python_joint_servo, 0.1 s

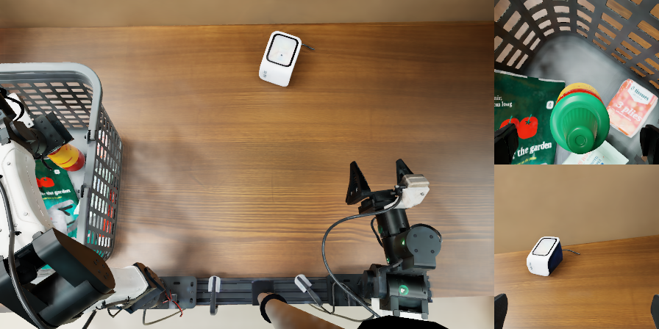R joints -6 2 0 -1 -12 10, 246 -242 197, 99 10 -5, 9 -98 -17, 103. L joints 35 90 74 -48 -1 -1, 314 472 189, 37 27 -89, 58 -82 -1, 79. Camera 27 34 908, 31 0 -95, -1 -100 0
right.servo_j([-0.098, 0.034, 0.002, -0.021, -0.208, 0.178])
right.gripper.move(0.103)
left.servo_j([0.608, 1.571, 1.298, -0.832, -0.016, -0.022])
left.gripper.move(0.079)

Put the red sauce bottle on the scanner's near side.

left.servo_j([0.610, 1.586, 1.282, -0.803, -0.013, -0.019])
left.gripper.move(0.078)
